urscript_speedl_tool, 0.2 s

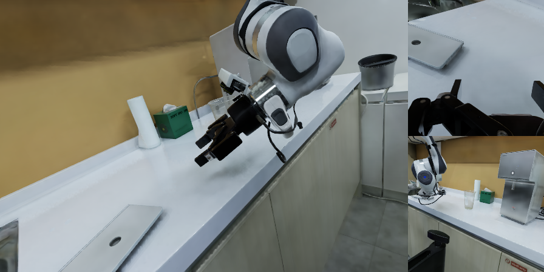R -65 178 421, -90 43 0, -2 -4 100, 83. Camera 254, -8 31 95, 97 26 0

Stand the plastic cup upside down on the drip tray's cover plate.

speedl(in_tool([-0.044, 0.093, -0.088, -0.24, 0.14, 0.12]), a=5)
rq_move(0)
